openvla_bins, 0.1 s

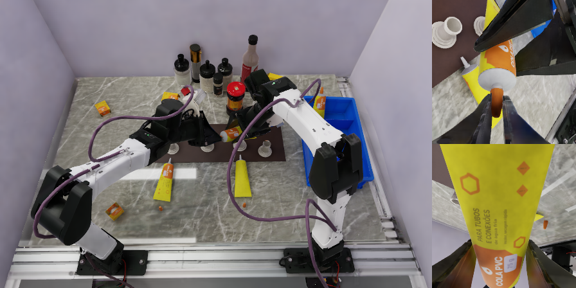R 57 -31 954, -33 41 85, 41 87 -26, 41. L 2 -24 914, 78 -18 60, 62 10 -78, 12. Camera 957, 0 -53 -85

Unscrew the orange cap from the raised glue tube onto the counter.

128 129 127 127 129 129 0 123 130 125 127 128 128 0
